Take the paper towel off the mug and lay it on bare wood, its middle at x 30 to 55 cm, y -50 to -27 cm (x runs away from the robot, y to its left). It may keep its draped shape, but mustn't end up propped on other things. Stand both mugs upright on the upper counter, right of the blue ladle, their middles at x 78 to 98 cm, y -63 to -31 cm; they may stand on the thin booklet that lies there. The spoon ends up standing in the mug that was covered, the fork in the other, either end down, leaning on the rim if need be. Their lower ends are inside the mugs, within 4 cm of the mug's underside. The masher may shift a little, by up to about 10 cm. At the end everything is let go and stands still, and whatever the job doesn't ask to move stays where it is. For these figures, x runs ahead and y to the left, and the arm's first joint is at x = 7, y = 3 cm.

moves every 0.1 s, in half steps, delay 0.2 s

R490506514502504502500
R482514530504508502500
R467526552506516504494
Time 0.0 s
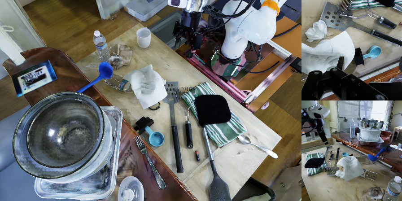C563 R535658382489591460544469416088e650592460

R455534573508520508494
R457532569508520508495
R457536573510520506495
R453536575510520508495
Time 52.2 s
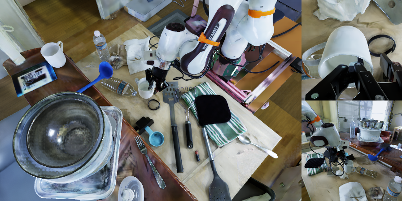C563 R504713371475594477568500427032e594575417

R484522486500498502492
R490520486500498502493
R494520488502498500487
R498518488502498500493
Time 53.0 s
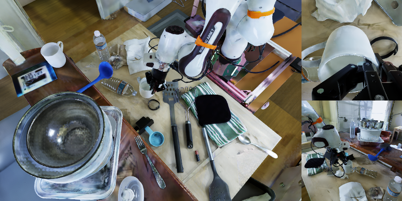C563 R503715371475594477568500427011e592576415

R498516490502498500490
R498516490502498500490
R496516490
R496516492
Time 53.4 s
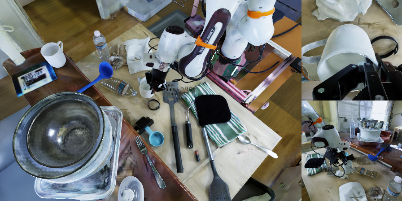C563 R503715371474594477569501427011e592576415

R496516494
R496516496
R498514498
R498514498
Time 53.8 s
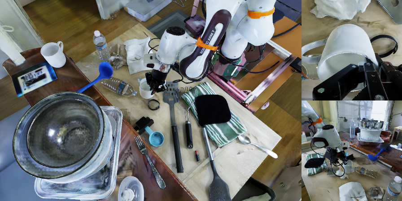C563 R503715370474594477569501428011e592576415

R498514498
R498514498
R498514498
R498514498
R498514498
R498514498
R500496498
R504476498
R504438498
R504400500498504498490
R488356502498510500490
R474324508496516502490
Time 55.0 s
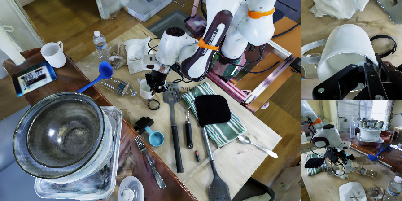C563 R504711368476594478569501428011e596575418

R476354514498514502490
R468352514500516502490
R462356512502516500490
R440348509502520500490
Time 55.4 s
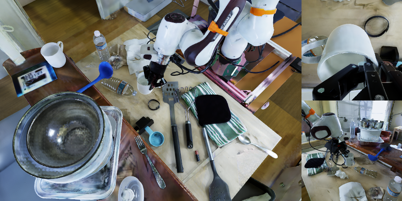C563 R500694368474594477566500425011e605573422

R422340509502520502490
R402346509504522502490
R388358509504522500490
R384388509506522500490
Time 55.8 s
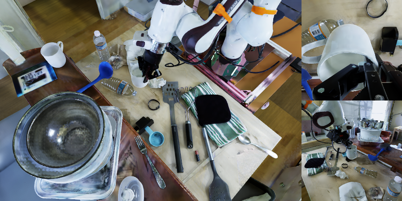C563 R490673366472593478559499419011e609573424

R384416507506520500490
R384438507506518498490
R410456507506514498490
R408462507506514498490
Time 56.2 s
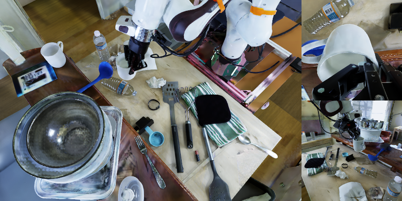C563 R476662366470593480553499415011e603573422

R404462509506514500490
R394460509506516500490
R412462513506514500490
R408466513504514500490
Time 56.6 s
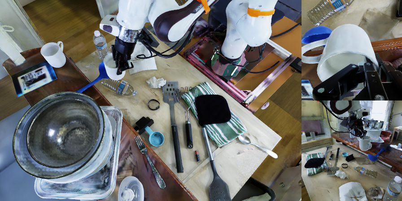C563 R465661364470594482549499413011e593575419

R402468513504514500490
R392466513506516500490
R408466515506514500490
R404468515506514500490
